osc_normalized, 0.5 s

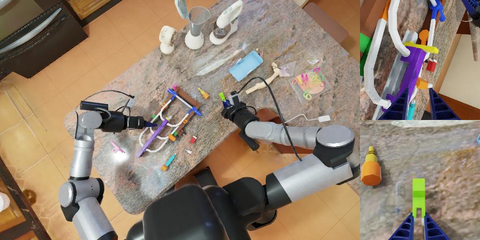R 357 -408 30, 77 0 -64, 1 -100 0, 14. L 386 -29 106, -29 -75 -59, -30 -52 80, 27. Camera 223 -84 960, 15 -7 -99, -43 -90 0

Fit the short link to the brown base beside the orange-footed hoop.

[-0.099, 0.276, 0.196, 0.224, 0.358, -0.263, 1.00, 0.000, 0.000, 0.000, 0.000, 0.000, 0.000, 0.48]
